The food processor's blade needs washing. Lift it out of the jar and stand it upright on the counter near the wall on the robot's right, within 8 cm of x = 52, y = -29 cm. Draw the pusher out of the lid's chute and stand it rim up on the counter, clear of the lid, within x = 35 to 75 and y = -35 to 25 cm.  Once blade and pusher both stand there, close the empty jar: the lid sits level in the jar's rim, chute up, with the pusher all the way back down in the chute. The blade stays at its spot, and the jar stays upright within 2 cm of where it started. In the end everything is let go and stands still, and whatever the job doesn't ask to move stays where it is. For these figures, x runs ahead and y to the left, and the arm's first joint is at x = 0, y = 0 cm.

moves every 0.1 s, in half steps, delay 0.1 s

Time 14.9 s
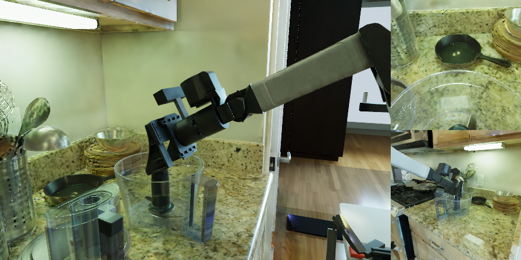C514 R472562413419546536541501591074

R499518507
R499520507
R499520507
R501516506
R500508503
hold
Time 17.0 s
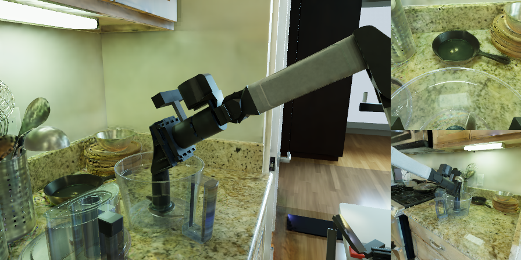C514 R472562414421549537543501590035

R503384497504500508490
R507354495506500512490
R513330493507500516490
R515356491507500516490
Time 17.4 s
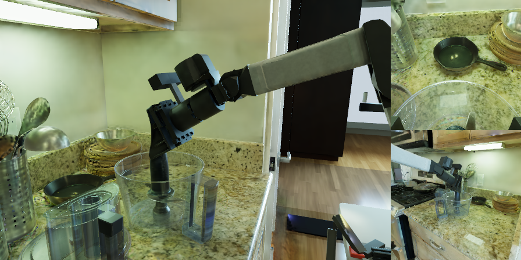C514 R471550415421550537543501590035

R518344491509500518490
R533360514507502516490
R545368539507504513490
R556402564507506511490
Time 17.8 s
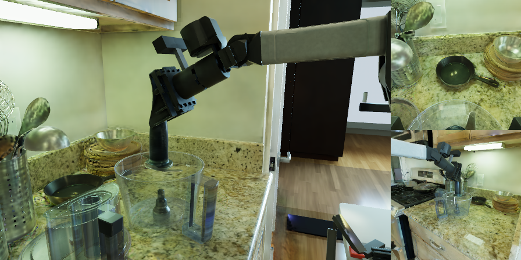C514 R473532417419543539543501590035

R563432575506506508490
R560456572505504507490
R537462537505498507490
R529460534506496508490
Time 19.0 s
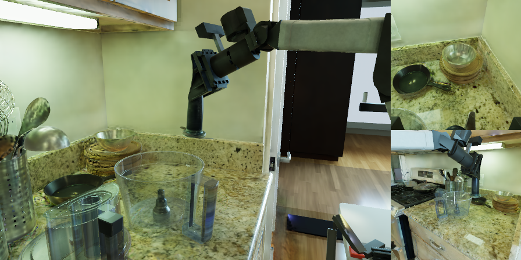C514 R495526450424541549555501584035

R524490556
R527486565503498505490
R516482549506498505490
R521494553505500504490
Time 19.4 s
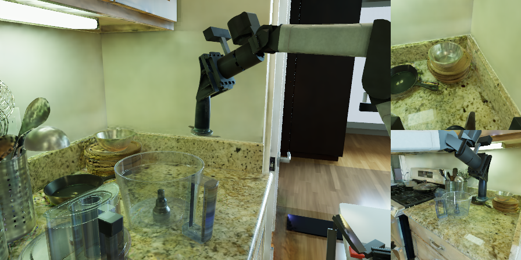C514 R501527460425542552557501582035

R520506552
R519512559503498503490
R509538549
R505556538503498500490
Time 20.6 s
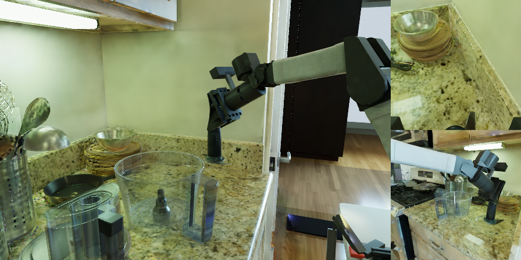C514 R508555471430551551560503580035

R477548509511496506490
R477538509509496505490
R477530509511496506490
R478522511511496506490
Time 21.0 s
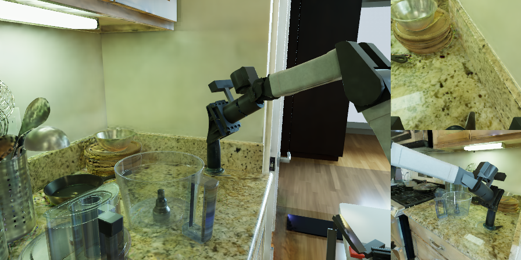C514 R507564472430552550560503580035

R481518508511496506490
R482516509511496506490
R482516506509496505490
R483516505509496505490
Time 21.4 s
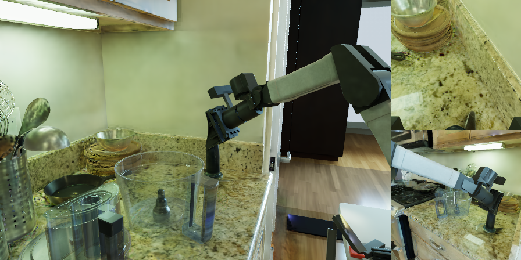C514 R507567472430551550559502580035

R483516505509496505490
R485518503508496506490
R483514505506496505490
R483508505506496505490
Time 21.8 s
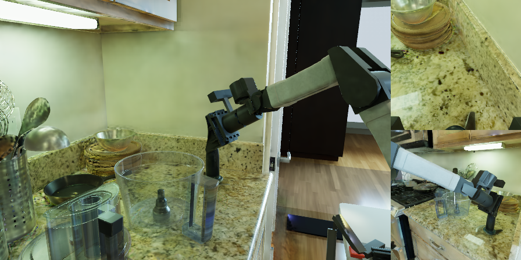C514 R507570472430550551559502581035

R485504503506496505490
R486504501506496505490
R487504500505496504490
R487504500505496504490
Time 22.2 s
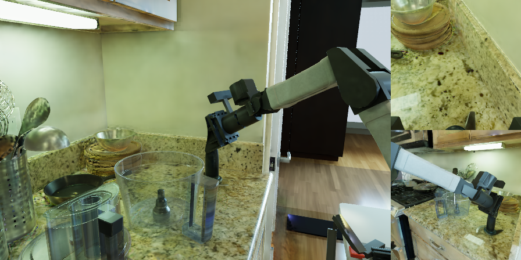C514 R506570473429549551559501581035

R488502498505496504490
R490502497
R493502497
R497504497
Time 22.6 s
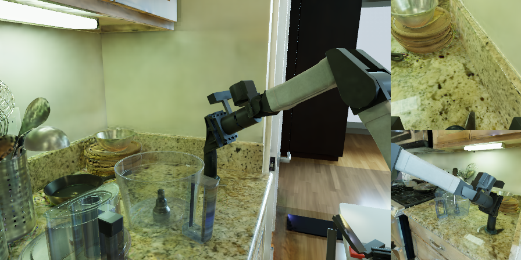C514 R505570473428546551558500581035

R500504497
R501504498
R503504500
R503504500
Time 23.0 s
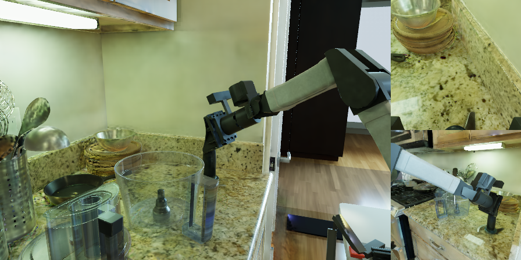C514 R504570473427546551558500582035

R503504500
R503504500
R503504500
R503504500
R503504500
R503504500498502499530
R501504498498502499529
R501504498498502499528
R504504498497502497508
R503504497
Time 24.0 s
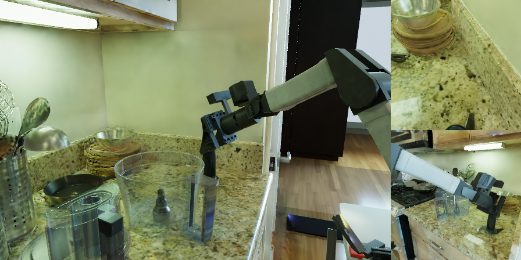C514 R504570473427546551558500582064

R503504497
R504504498
R504504498
R525464482
R546424465498500499500
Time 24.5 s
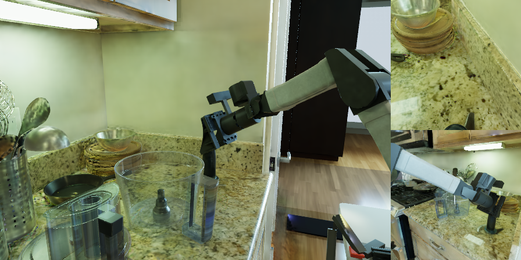C514 R505570473428547551558501582064

R561386447
R566346435506498505500
R549366455511498509500
R524408445509496508500
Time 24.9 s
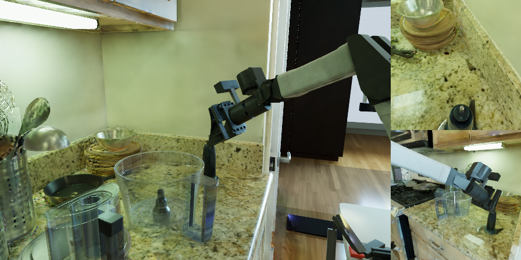C514 R512554465428546552558500581064

R502462427502494504500
R492496411
R487492430
R483470432505498507500
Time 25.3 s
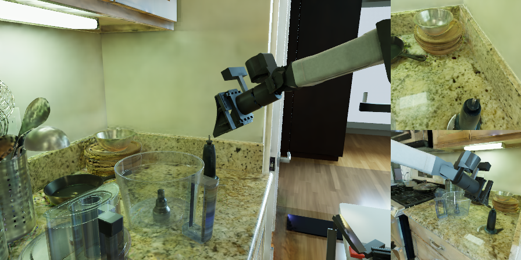C514 R511554453427548548555501583064

R486458435510502510500
R484458425510504513500
R482452446511502514500
R475452446511502514500
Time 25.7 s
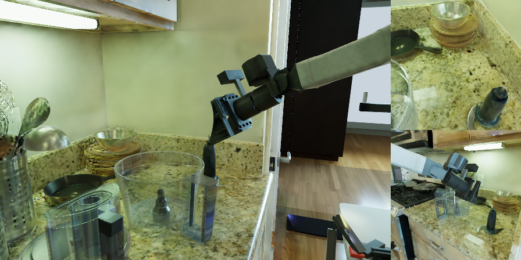C514 R508554441426548546553501585064

R476454444511504514500
R477460433511504514500
R482460446509504515500
R479458447510504516500
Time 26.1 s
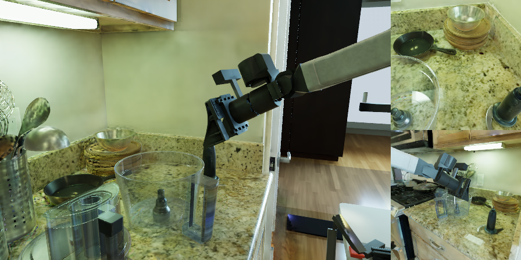C514 R503553429424546545552501586064

R479456447510506516500
R479460434509506515500
R482460446509504515500
R480460445507504516500
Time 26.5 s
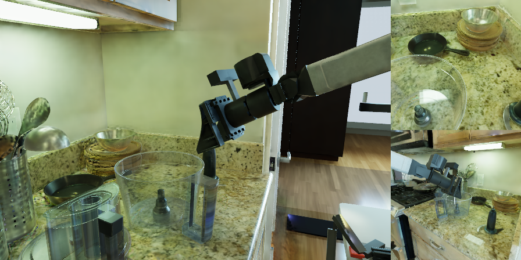C514 R499552418422544545550500586064

R482462446507506516500
R481464435507506516500
R482464446506504515500
R482462446507504516500
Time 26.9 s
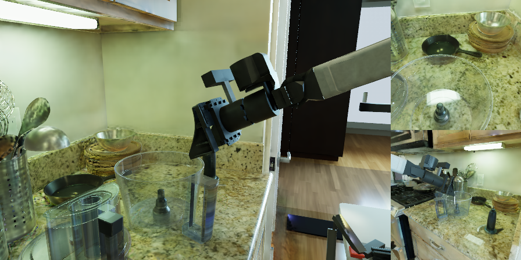C514 R495551406421542545549499587064

R482462446506506518500
R479464437506506518500
R483464448505504517500
R482464449505506517500
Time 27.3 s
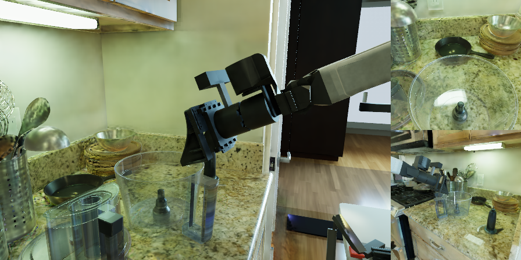C514 R490551395419539544548499588064

R480466448505508517500
R478468438505508517500
R480472448503504515500
R477482453502506517500
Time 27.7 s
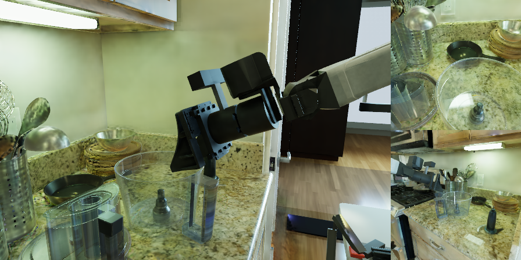C514 R487549384418536544547498588064

R473492454503508515500
R465502445503508515500
R469506452501506511500
R467508455501506511500
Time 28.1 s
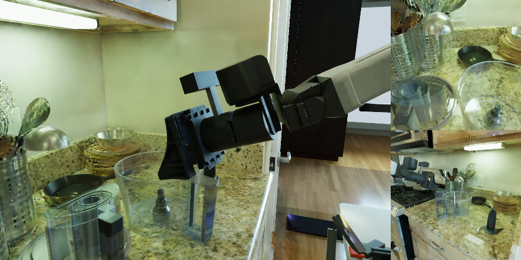C514 R482551374417532545547498588064

R464506458501508514500
R458504453502510517500
R460498457500506516500
R461490466500506518500
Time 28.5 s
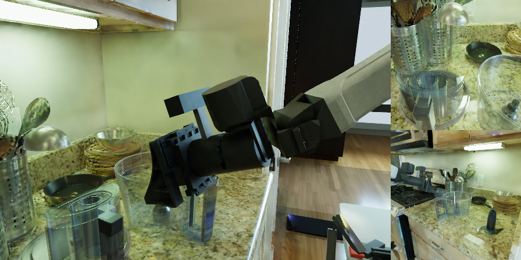C514 R478558365417532546547495588064

R462476477498508522500
R461470481500508523500
R464472481498506522500
R467474481498504519500
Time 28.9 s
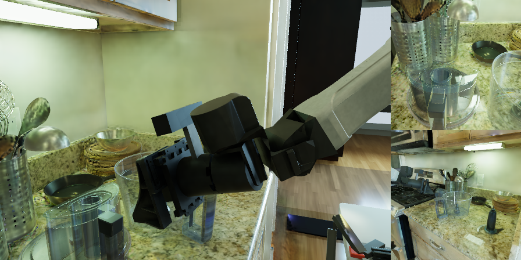C514 R474560361417529548549496587064

R471474484499504517500
R473474489497504516500
R476474488497504516500
R476474488497504516500
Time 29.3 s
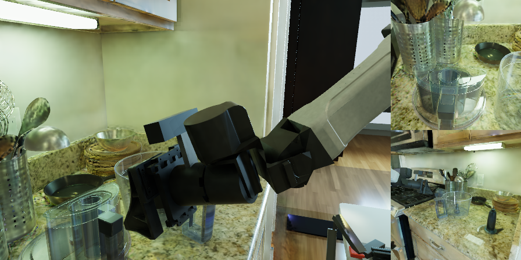C514 R472561359417528549550496587064

R474476487497504516500
R478476490497502513500
R481472495497502513500
R484470497497502513500
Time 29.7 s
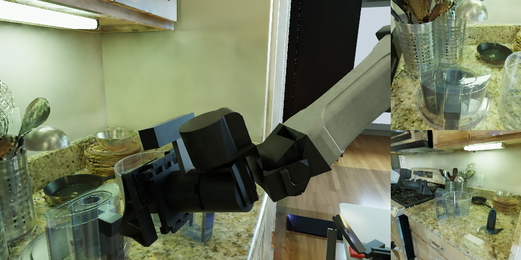C514 R471562357417527549550496587064

R486468499497502513500
R486470499497502513500
R486472499497502513500
R488474498497502510500
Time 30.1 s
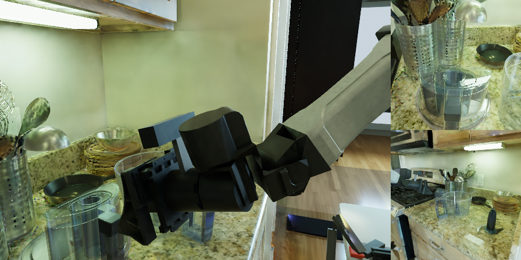C514 R470560357417525550551497586064

R491484498497500507500
R496494499
hold
hold
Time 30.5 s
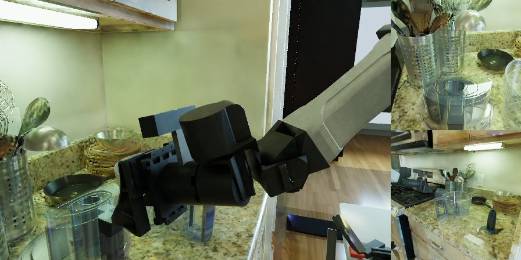C514 R469558357416522550551501586064

hold
hold
hold
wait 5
R481508513502502501500
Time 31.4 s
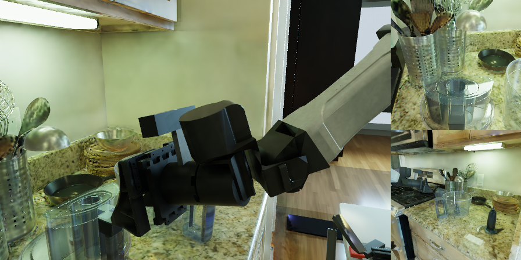C514 R469558357416522549551501586064

R465512523505502504500
R453514529505502507500
R464504528505502507500
R468492523504502508500
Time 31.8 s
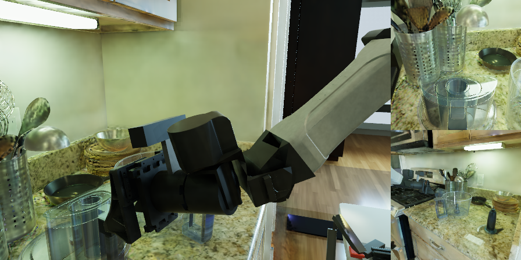C514 R465563360417523550552500586064

R469480516504500511500
R465480515504500511500
R469488516504500508500
R475494515505500507500
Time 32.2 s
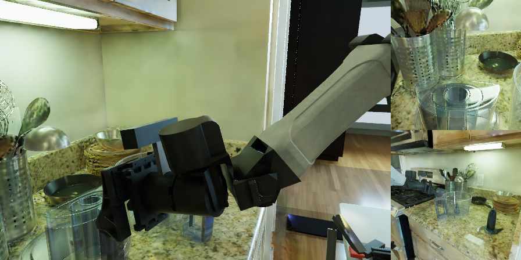C514 R461562362416519551552501586064

R477494515505500504500
R479492514503500505500
R479490514503500505500
R481490513503500505500
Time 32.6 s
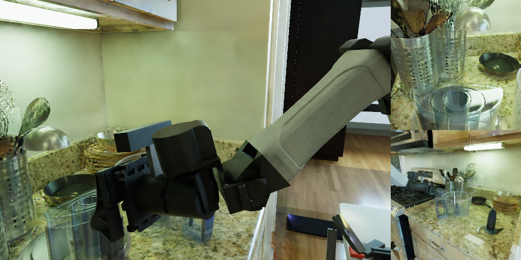C514 R458563364416518551552501586064

R487490510
R489492507
R493490505
R493490505
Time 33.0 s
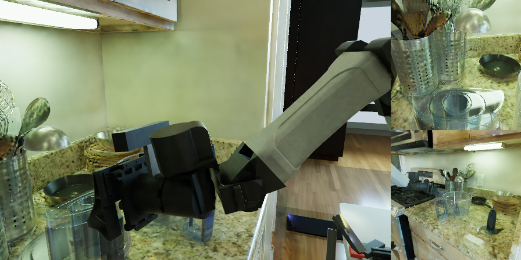C514 R457563364416517551552501586064

R493492505
R493492505
R493492505
R496494505
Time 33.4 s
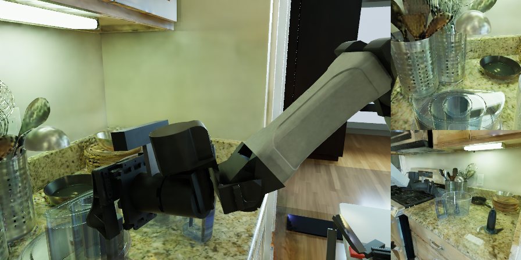C514 R457562364415516551551501586064

R500498503
R502500501
hold
hold
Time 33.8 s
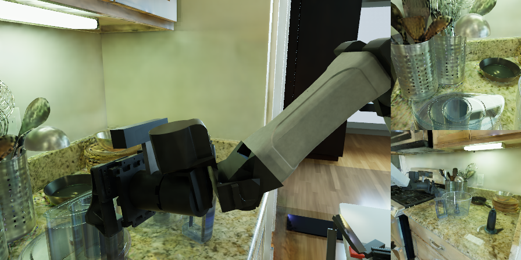C514 R456561365415515551552501586064

R501502498500500500460
R500502500500500500460
R500502500500500500460
R500502500500500500473
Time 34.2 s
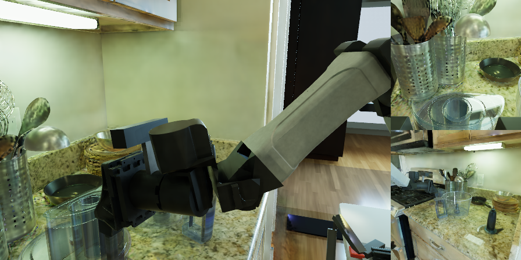C514 R456561365415515551552500585019

R500504497500500500482
R501504498500500500483
R501502498500500500483
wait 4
R500480500
R500458500
R500434500
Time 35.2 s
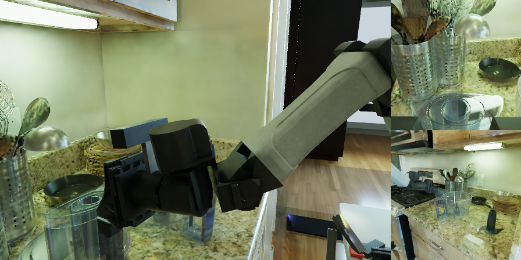C514 R456561365415515551552500586019

R500414500
R502382501
R506352502499500507490
R507354503501500511490
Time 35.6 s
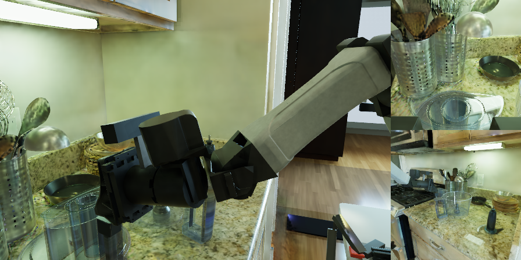C514 R455560365417522551551496586019

R509326502502500517490
R507338503501502521490
R505348504500502526490
R508324506500502528490
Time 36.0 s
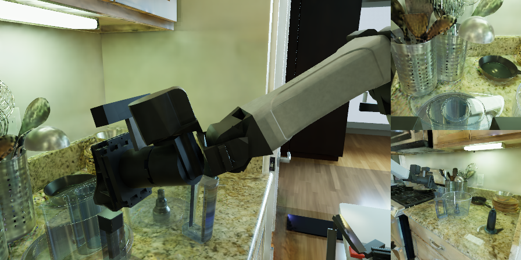C514 R455555364418526550550494586019

R506332508500502528490
R505338507499502530490
R506348505499502533490
R512322504499502533490
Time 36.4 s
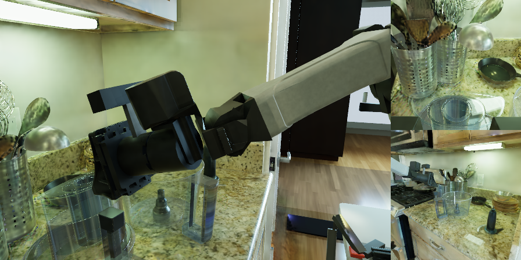C514 R455551364418527550550493586019

R510324503499502533490
R509328505499502533490
R511340506499502536490
R509352508499502536490
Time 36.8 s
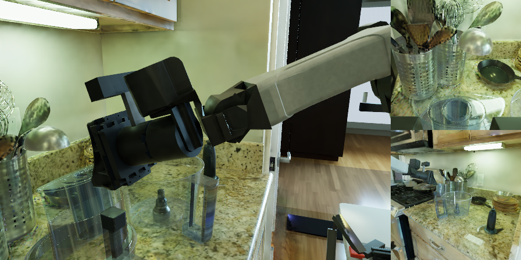C514 R456547364418528550550492586019

R508354506499502536490
R509354505499502536490
R512324504499502533490
R512340504498502532490
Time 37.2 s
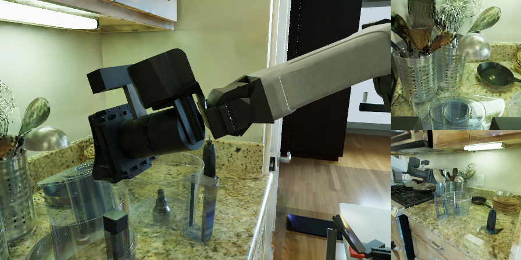C514 R456540364417525550550494587018

R540380499498496524490
R572456491499490507490
R582524484501484493490
R580562480503480484490
